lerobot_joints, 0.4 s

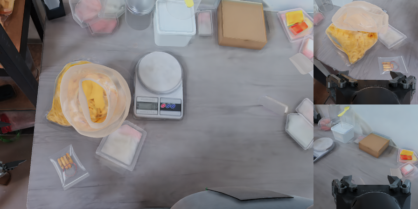R joints -141 41 111 121 54 -29 -48, 315 -425 245, 65 37 -66, 51 -86 2, 85. L joints 112 -37 -86 -105 -18 8 84, 262 420 120, 29 -57 -77, -90 -43 -2, 98. Camera 99 183 857, 33 -14 -93, -6 -99 13
{"right_j1.pos": -140.7, "right_j2.pos": 41.4, "right_j3.pos": 111.0, "right_j4.pos": 121.1, "right_j5.pos": 53.8, "right_j6.pos": -29.2, "right_j7.pos": -48.2, "right_grip.pos": 82, "left_j1.pos": 111.9, "left_j2.pos": -37.1, "left_j3.pos": -85.8, "left_j4.pos": -104.7, "left_j5.pos": -18.1, "left_j6.pos": 8.3, "left_j7.pos": 84.4, "left_grip.pos": 95}

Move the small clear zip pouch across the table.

{"right_j1.pos": -146.8, "right_j2.pos": 33.7, "right_j3.pos": 113.2, "right_j4.pos": 120.3, "right_j5.pos": 53.6, "right_j6.pos": -28.4, "right_j7.pos": -48.0, "right_grip.pos": 65, "left_j1.pos": 119.5, "left_j2.pos": -22.9, "left_j3.pos": -84.6, "left_j4.pos": -107.0, "left_j5.pos": -16.0, "left_j6.pos": -2.3, "left_j7.pos": 85.5, "left_grip.pos": 89}
